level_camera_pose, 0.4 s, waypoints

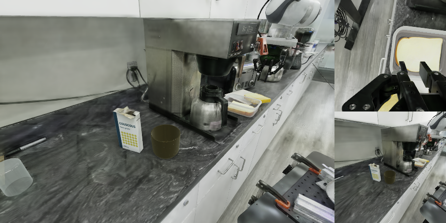R 462 248 769, -19 97 -17, -82 -6 57, 26. Camera 438, -1 48 88, 100 1 0
R616562442481597483418494557026

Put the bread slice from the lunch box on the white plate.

R615564448478596483423493564026
